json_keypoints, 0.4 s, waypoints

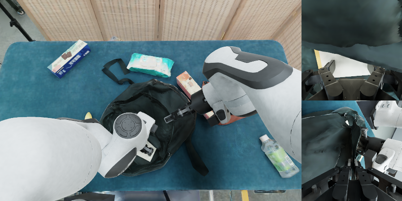R 370 -57 169, -29 72 -63, -47 46 75, 6. L 285 59 31, 0 0 -100, -45 -89 0, 70. Camera 165 -9 841, 37 4 -93, 9 -100 0
{"right": {"points": [405.4, -144.1, 244.3, 376.2, -63.4, 159.4, 364.1, -51.5, 178.8]}, "left": {"points": [284.9, 59.6, 150.7, 264.9, 18.9, 30.8, 305.2, 99.4, 30.6]}}

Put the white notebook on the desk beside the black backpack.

{"right": {"points": [405.1, -144.3, 244.3, 374.8, -62.4, 161.4, 365.3, -53.0, 176.7]}, "left": {"points": [280.3, 51.9, 170.4, 260.2, 12.6, 50.6, 300.1, 90.0, 50.2]}}
